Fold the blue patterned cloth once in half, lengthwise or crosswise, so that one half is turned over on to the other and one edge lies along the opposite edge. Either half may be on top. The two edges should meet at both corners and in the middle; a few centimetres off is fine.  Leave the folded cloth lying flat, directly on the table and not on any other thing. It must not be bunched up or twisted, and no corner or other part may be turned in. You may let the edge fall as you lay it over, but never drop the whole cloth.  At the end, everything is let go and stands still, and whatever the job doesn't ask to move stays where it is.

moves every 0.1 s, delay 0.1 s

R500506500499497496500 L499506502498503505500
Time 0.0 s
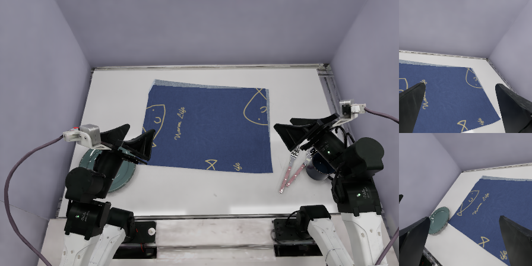C560 R555649348443493582568552551095 L456650344537479591581459458095

R500512500498494491500 L497512504497506510500
R499521500496489484491 L496521507494511517491
R500528502495486477491 L499527506492518523491
R499534500495481471486 L507533503490527530486
R498538497496477467492 L510534499490533535492
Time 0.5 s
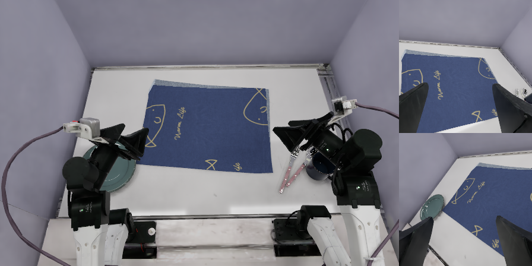C560 R555656349437506578570547553085 L450658349539494592585465461086

R498543494496475465487 L510535497491536538487
R499546492496473463492 L508538496492537539492
R500548491496473463487 L504543496492535539487
R500548490496472462492 L501547495492533539492
R502549489496472462487 L499548493492532539487
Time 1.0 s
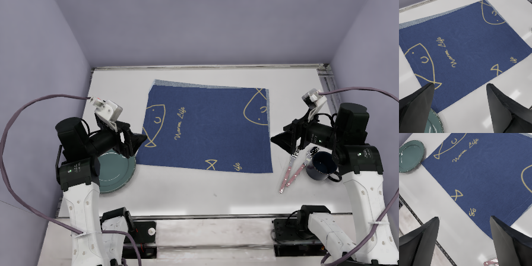C560 R555673350428544553567524571065 L449674355564536568575491435065

R505549491496474461492 L499548493492532540492
R509549493496475461487 L495546493492531541487
R510547494497475461492 L492546495492530541492
R512546496497475462487 L489546496491529541487
R513545498496475462492 L487546497491528541492
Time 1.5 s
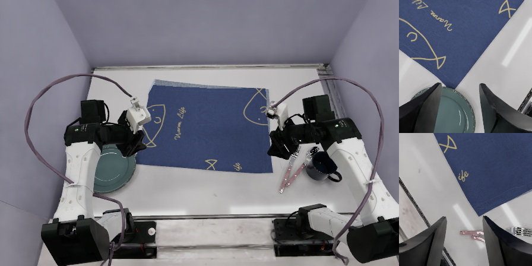C560 R554693348442577525547508588048 L450694355559573535546505412049

R513544499496476462493 L486544498491527541493
R513543501496476462500 L485543499491527541500
R513543502497476463500 L484541500491527541500
R514543502496476463500 L484540502491526541500
R514539502497479467500 L484536502492523536500
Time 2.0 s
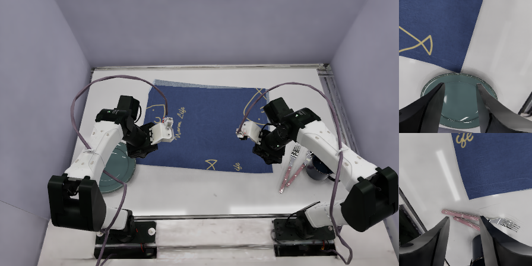C560 R555712347476597503520501598042 L448714355526596507511504401042

R514537502497481471500 L485533502493520531500
R513532502499488480500 L487528503497513521500
R511529502501492488500 L489526501499508513500
R509519502501496494500 L493517499500505506500
R505509503502497497500 L496508499500504503500
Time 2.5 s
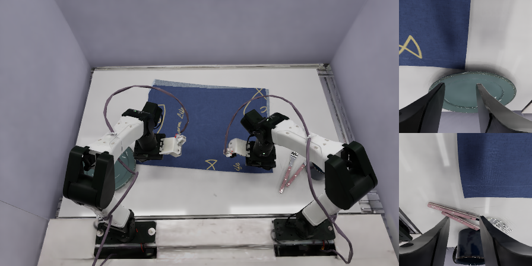C560 R557724347498600497506503600042 L445725356502600499496499400042

R502503503501497498500 L499501499500503502500
R503502501500497498500 L499500497499503501500
R504502498499498497500 L499500495498503501500
R504502498499498497500 L499500494498503501500
R504502497499498498500 L499500494498502501500
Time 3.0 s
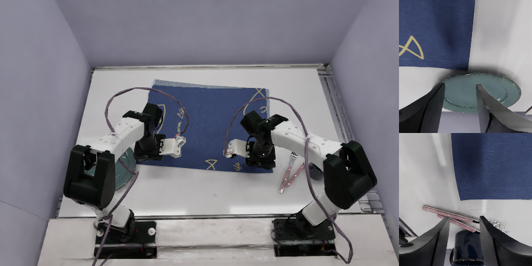C560 R557725348498600500505500600042 L444726358501600501494501400042

R503501497 L499500494498502501500
R502501497 L499500495
R501500498 L499499496
R501499498 L499499497
R501499498 L500499498
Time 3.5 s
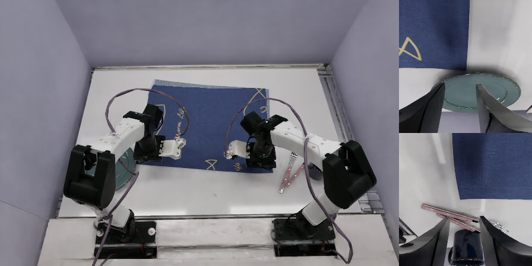C560 R558726348500600499503501600042 L444726357500600499492499400042

R501499498
hold
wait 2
R498510498 L500510499
R497521496 L499521498
R496532496500501500500 L499531499
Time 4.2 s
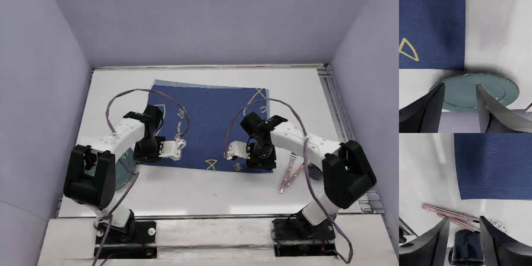C560 R558727347501600498503502600042 L444728355499600498492498400042

R494536500 L501536504
R493534506503503502500 L503534510503500499500
R493530508504503502500 L503531512503500499500
R493521509504504503500 L503522512504500499500
R493515509504503503500 L503516512504500499500
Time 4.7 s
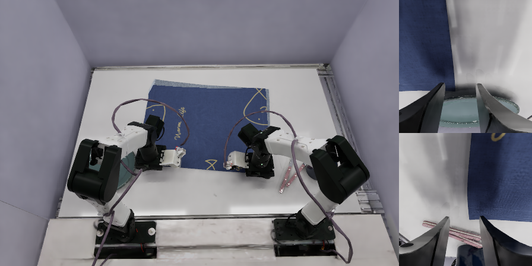C560 R559739344503600496501504600042 L443739353498600496492495400042

R494509508503503502500 L502510510504500499500
R495505506502503502500 L502507509
R496504505502503501500 L501505507
R497503504501503501500 L501505505
R497503504501503501500 L501504505
